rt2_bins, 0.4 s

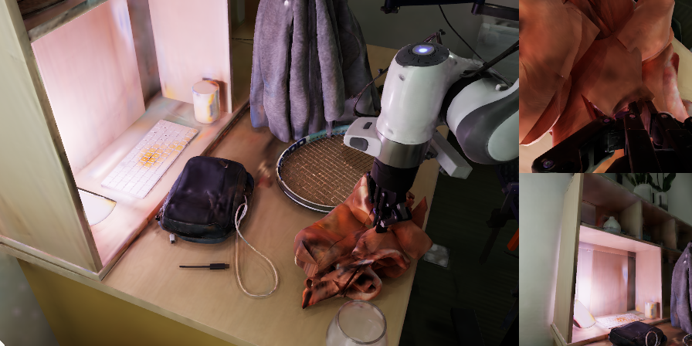R 468 86 111, 2 1 -100, -32 95 0, 9. Camera 648 722 761, 5 -76 -65, -100 -7 0

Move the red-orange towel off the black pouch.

0 127 128 128 128 129 129 255
